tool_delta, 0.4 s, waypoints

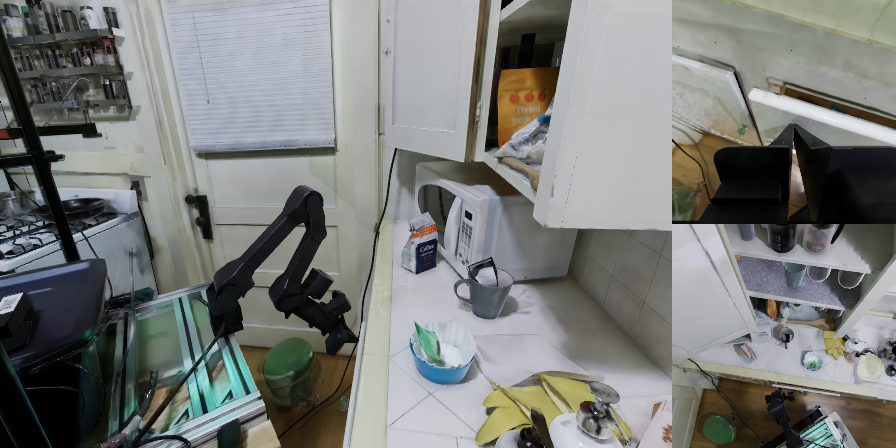R 24 618 718, 77 64 -1, 10 -13 -99, 0. Camera 510, -2 36 93, 100 4 0

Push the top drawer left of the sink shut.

R505502507499503502500
